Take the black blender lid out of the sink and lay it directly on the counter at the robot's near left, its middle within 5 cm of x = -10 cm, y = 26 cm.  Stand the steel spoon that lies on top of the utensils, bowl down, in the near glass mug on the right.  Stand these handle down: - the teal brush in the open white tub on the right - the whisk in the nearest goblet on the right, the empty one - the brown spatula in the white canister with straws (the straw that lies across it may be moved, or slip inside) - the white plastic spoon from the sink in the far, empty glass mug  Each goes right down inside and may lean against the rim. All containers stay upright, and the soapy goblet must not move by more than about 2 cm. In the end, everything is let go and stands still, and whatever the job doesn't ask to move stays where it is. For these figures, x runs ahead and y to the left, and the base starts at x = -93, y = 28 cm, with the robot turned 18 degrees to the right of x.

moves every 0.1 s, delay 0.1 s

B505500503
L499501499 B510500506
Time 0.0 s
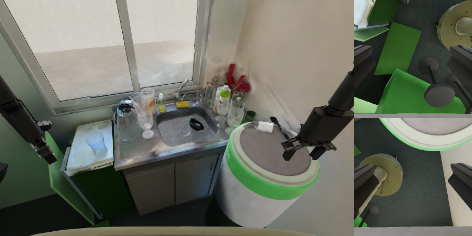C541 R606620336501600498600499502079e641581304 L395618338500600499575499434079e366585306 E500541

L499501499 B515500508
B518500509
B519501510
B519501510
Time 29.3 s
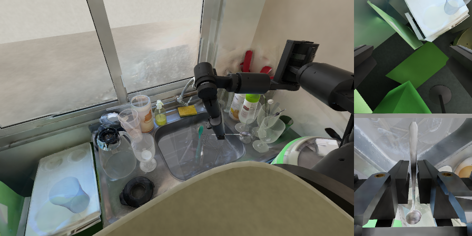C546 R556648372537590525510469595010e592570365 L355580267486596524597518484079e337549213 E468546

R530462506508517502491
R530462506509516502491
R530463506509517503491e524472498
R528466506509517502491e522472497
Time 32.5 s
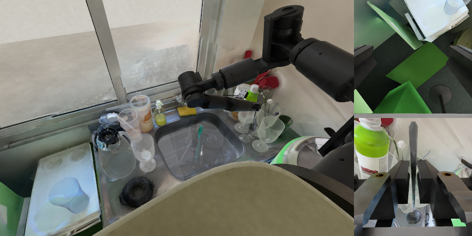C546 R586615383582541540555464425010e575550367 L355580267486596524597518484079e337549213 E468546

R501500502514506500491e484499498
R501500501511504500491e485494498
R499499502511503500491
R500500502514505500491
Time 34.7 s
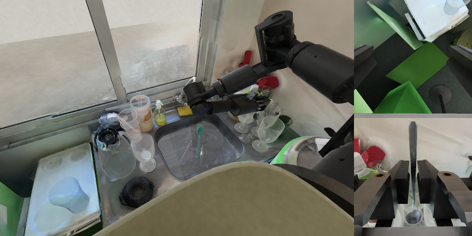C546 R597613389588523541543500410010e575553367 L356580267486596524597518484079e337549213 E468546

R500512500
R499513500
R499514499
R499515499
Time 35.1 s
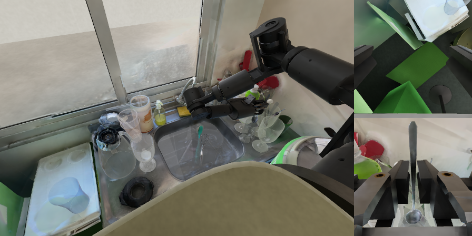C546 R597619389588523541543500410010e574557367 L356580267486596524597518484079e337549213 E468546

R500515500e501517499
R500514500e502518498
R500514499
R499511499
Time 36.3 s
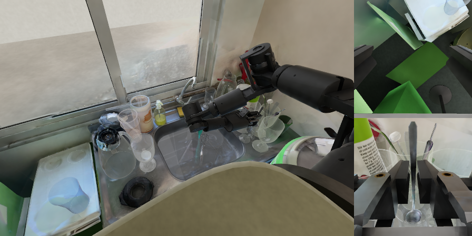C546 R596636389588523541542501409010e573572365 L356580267486596524597518484079e337549213 E468546

R500505500500500500514
R500501500500500500507e504506499
R500500500500500500506e504505499
hold
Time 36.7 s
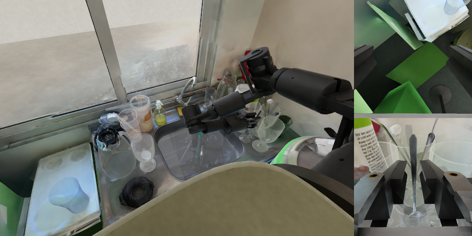C546 R596638389588523542543501410017e573574364 L356580267486596524597518484079e337549213 E468546

hold
hold
R483486494
R466473488499500501500
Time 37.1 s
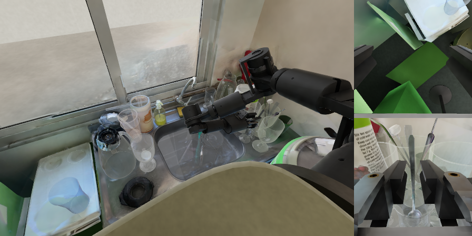C546 R596638389588523542543501410017e573575364 L356580267486596524597518484079e337549213 E468546

R467464505494497505531
R476460524490495508531
R481457533489494510523
R481458534489494510505
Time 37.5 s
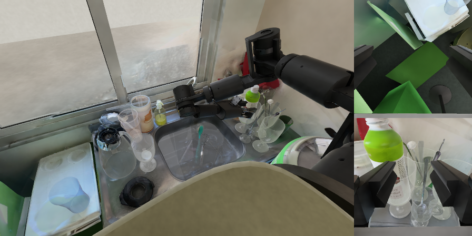C546 R583622393584534543547494412045e570561366 L355580267486596524597518484079e337549213 E468546

R489475520495497506500
R497493505
R500500500
hold
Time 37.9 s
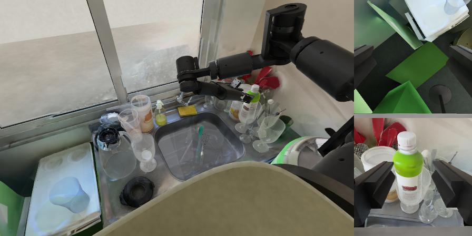C546 R579613400579543543551491415047e574549367 L355580267486596524597518484079e337549213 E468546

hold
R500504500498500501500e501501500
R498513500495499502500e502503500
R495525500490497503500e504507501
R491537499485496505500e505510501
R488548498481495507500e507512501
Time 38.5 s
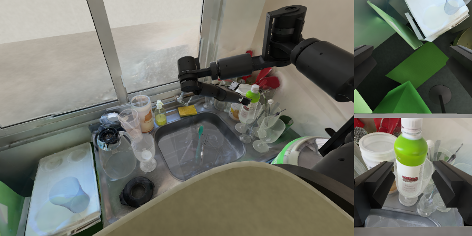C546 R578621400576550541555483418047e576551367 L355580267486596524597518484079e337549213 E468546

R485555496478493509500e509514500
R481560495477492511500e511516500
R476562495478491514500e512517500
R472562495478490516500e514518499
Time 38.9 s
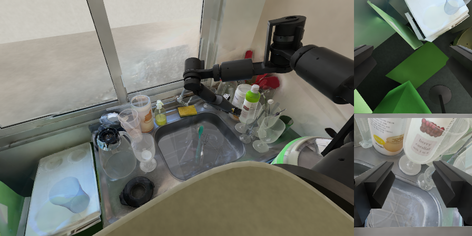C546 R570645398563572529567467434047e580557367 L355580267486596524597518484079e337549213 E468546

R469560497480489517500e514519498
R467557500483489519500e515519498
R466552504486488520500e516518497
R467545509490489520500e516517496
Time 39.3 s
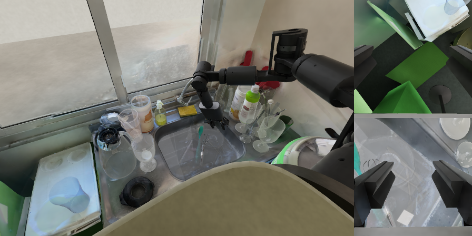C546 R556670398537592515586472457047e586565366 L356580267486596524597518484079e337549213 E468546

R470537515494490519500e514516496
R473531521497490518500e514515496
R478525525500491516500e514514495
R484520528503493514500e513512495
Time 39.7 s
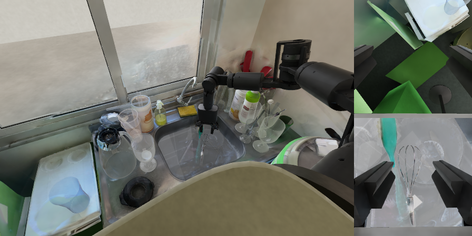C546 R544683403512599510596491473047e591570365 L356580267486596524597518484079e337549213 E468546

R490515529505495512500e513510496
R494510527505495510500e511508496
R497506524505496507500e509506497
R500504519504498505500e506505498
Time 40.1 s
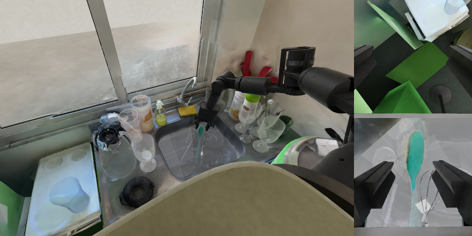C546 R539690415492598516598510484047e596575363 L356580267486596524597518484079e337549213 E468546

R500502511502499503500e504503498
R501501504e502501499
hold
hold
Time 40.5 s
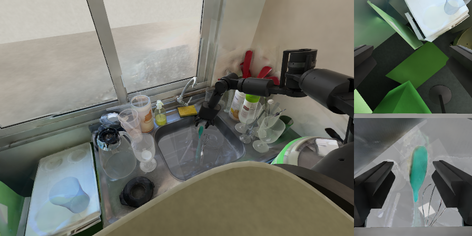C546 R538691420487597519598516486047e598576362 L356580267486596524597518484079e337549213 E468546

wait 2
R501506501
R502512501501501500500
R503514500
R502511500
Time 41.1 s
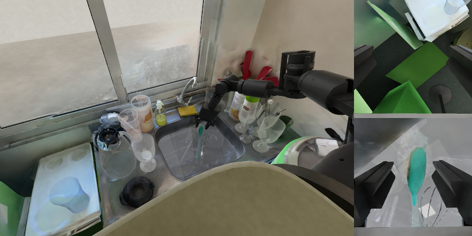C546 R539694421487597520598516485047e597578362 L356580267486596524597518484079e337549213 E468546

R501511500
R500513500
R500512500
R500506499500500500467
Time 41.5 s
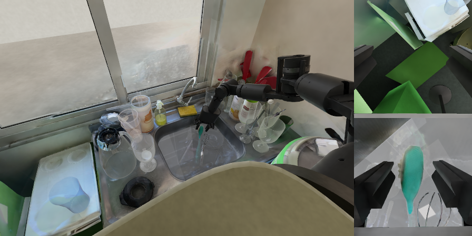C546 R540699421488597520598516485047e596580361 L356580267486596524597518484079e337549213 E468546

R500501500500500500467
R500500500500500500477
R499500500500500500486
R500500500500500500486
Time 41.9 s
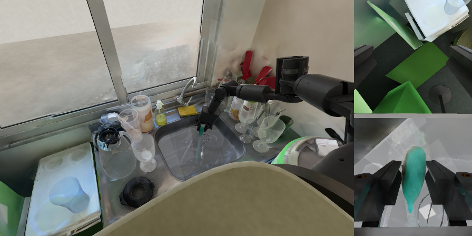C546 R540700421487597520598516485029e596581361 L356580267486596524597518484079e337549213 E468546

R500500500500501500486
R502477500
R504453501501501499490
R514445506503504496490
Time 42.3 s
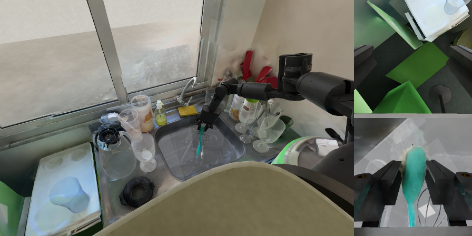C546 R540694420488597520597515484029e598577362 L356580267486596524597518484079e337549213 E468546

R522447506505506494490
R525449506506507493490
R526448507506507493490
R524448507507508492490
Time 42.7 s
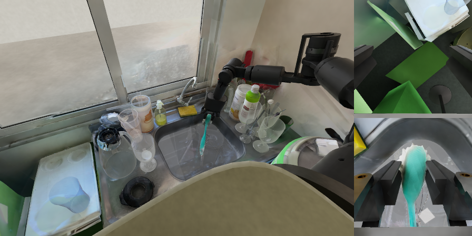C546 R549671422498596527597509476029e605564363 L356580267486596524597518484079e337549213 E468546

R522447507508508490490
R517446508510507489490
R515446509511508488490
R513446509511507487490
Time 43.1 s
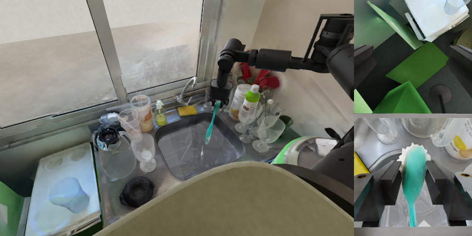C546 R558649425517591538593498464029e605553364 L356580267486596524597518484079e337549213 E468546

R512445508511507487490
R512446508512507487490
R512445508513507487490
R511445508513507487490
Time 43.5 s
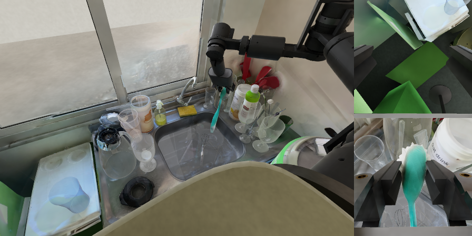C546 R564627428538578549587487452028e596545366 L356580267486596524597518484079e337549213 E468546

R511445508512507487490
R512444508513507488490
R512445508513507488490
R512445507513507487490
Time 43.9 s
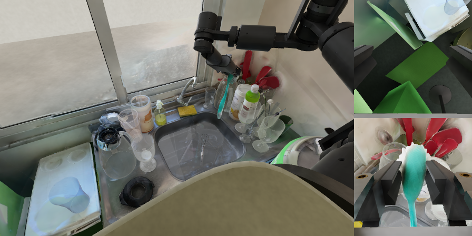C546 R568606431555562557580482443028e587538366 L356580267486596524597518484079e337549213 E468546

R511446507513506488490
R512445508514506488490
R514447508514506487490
R521453512514506487490
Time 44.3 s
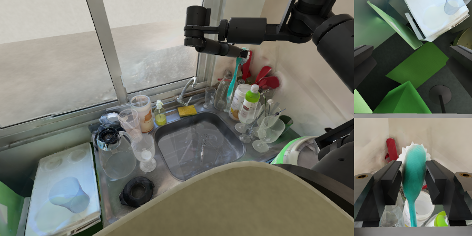C546 R575581435571535560569481430028e579532365 L356580267486596524597518484079e337549213 E468546

R527458516515505488490
R534464519515505488490
R538468522515505488490
R523482513508503493490
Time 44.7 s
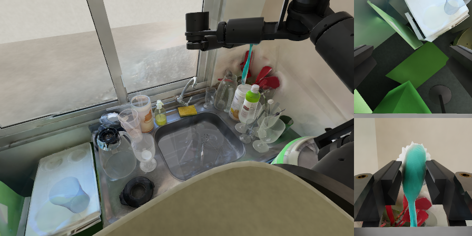C546 R587563442580508559559485421028e577531364 L356580267486596524597518484079e337549213 E468546

R506496503
hold
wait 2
R500515501500500501490e499507502
R500552502498500503490e494525505
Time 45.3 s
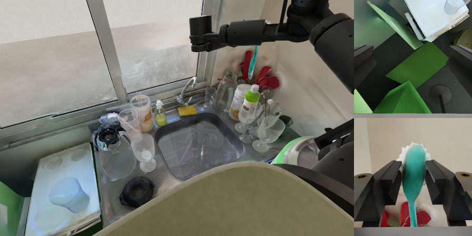C546 R592560444582503557557486419028e578531364 L356580267486596524597518484079e337549213 E468546

R502592500496500505490e490544508
R507613492494501505490e489555506
R511606485494502504490e491553503
R509571486496502503490e495537500
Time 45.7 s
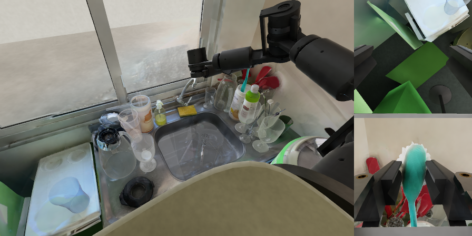C546 R593599442582512556558486419028e574548367 L356580267486596524597518484079e337549213 E468546

R504529493e498516500
R501506499
hold
hold
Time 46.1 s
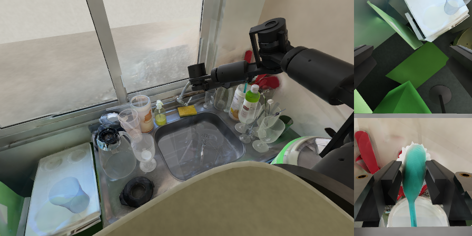C546 R595611440582515555557485419028e573557367 L356580267486596524597518484079e337549213 E468546

hold
R500506500
R500512499
R500515499
R500515499
R500514499
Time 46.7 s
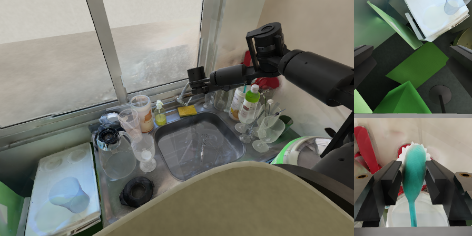C546 R595616439582515555557485419028e572559367 L356580267486596524597518484079e337549213 E468546

R500508500501500499514
R500503500501500500510
R499502500500500500509
hold
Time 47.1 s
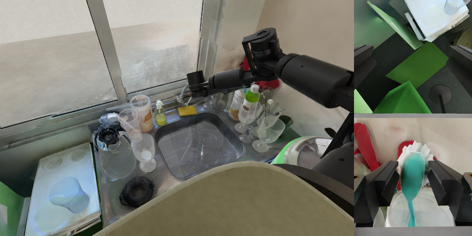C546 R595618439582514555557486419037e571562366 L356580267486596524597518484079e337549213 E468546

hold
hold
R483487489499500501500
R466473479
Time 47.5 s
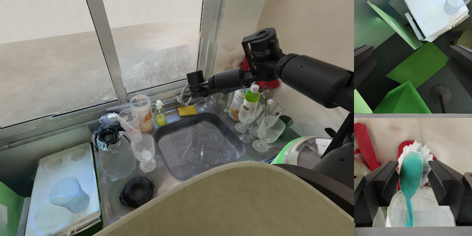C546 R594618439582514555556486419037e570561366 L356580267486596524597518484079e337549213 E468546

R460464483493500504495
R460462490487500507495
R460460493486500509495
R459460493486500509500
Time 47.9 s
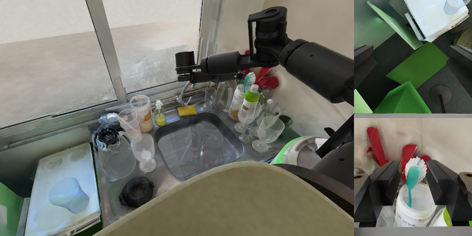C546 R577604433581527552558478422032e566549366 L355580267486596524597518484079e337549213 E468546

R476476496492500506500
R493493499
hold
hold
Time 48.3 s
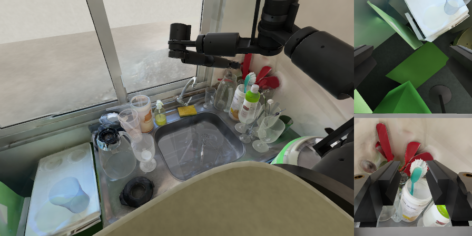C546 R569595431579537549560475424032e563541364 L355580267486596524597518484079e337549213 E468546

hold
R499513498496499501500e502504501
R497547494485496504500e507514504
R493590485471492508500e514527506
R487622469461489514500e521538507
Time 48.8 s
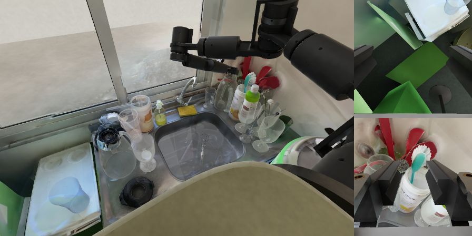C546 R568609429575548546564466431032e565545365 L355580267486596524597518484079e337549213 E468546

R479638450457488520500e528545505
R470636434457488526500e532548502
R462621426461490530500e536547498
R457598430468494532500e536543494
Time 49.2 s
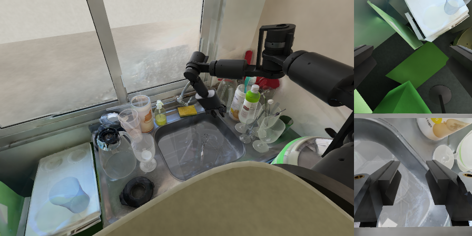C546 R557664407546588514587459472032e576563366 L355580267486596524597518484079e337549213 E468546

R457573442476497532500e535537492
R464549459484500528500e532530491
R473530475491502520500e525522492
R484516488496502512500e514513495
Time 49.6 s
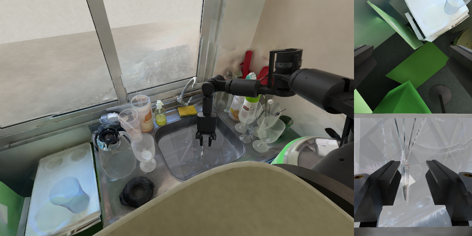C546 R540692386505599486599493485032e589577364 L356580267486596524597518484079e337549213 E468546

R495506496499501505500e506504498
hold
hold
hold
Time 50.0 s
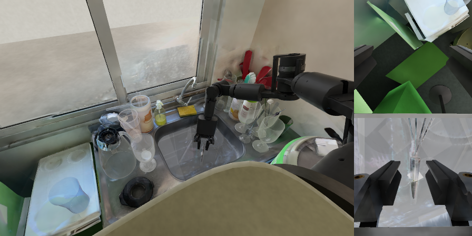C546 R537695383497599483599500484032e592580362 L356580267486596524597518484079e337549213 E468546

hold
R501506501499501500500
R502512502499502499500
R502514501500503499500
R501511500
R501511500
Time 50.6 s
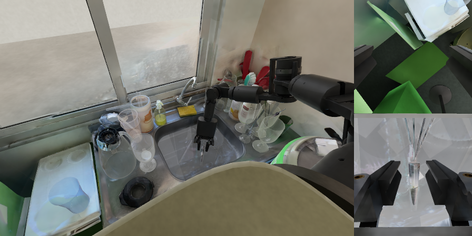C546 R538699384497598483598500481032e591582362 L356580267486596524597518484079e337549213 E468546

R500513500
R499511499
R499506500500500500475
R500502500500500500475
